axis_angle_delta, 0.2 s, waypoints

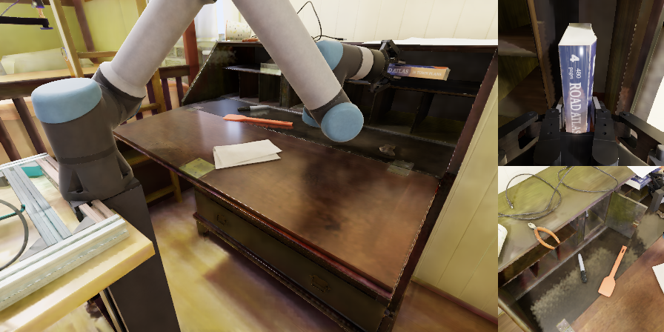R 712 -391 178, 94 -31 -15, 16 0 99, 29. Camera -102 -600 272, 63 61 -48, 69 -72 -1

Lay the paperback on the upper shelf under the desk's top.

position: 0.2 0.2 -0.4; rotation: -0.89 -0.30 0.35 0.3; gripper: 0.0
